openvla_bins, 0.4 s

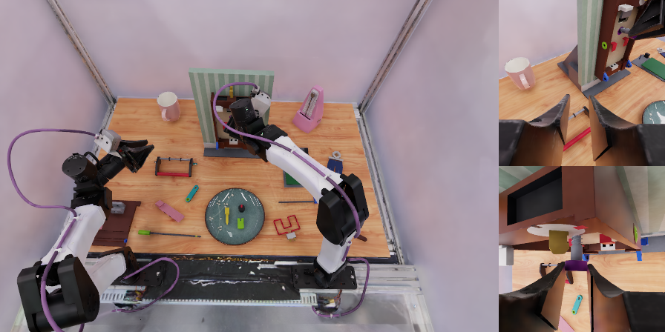R -54 -133 865, -25 -45 86, 84 33 42, 25. L -310 -64 794, 61 -70 38, 79 54 -29, 24. Camera 917, 2 -50 -86

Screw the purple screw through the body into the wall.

128 128 129 128 129 128 0 128 128 128 128 128 128 71
